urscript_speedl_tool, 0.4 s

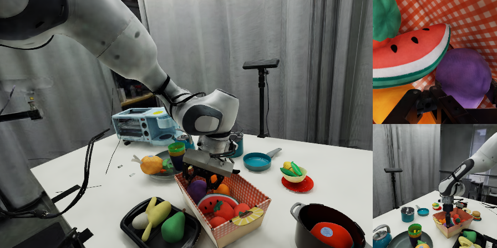R -32 418 524, -38 92 2, -89 -37 28, 57. Camera 464, -5 31 95, 99 16 0

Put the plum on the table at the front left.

speedl(in_tool([0.009, 0.054, -0.141, -0.01, 0.01, 0.00]), a=5)
rq_move(205)
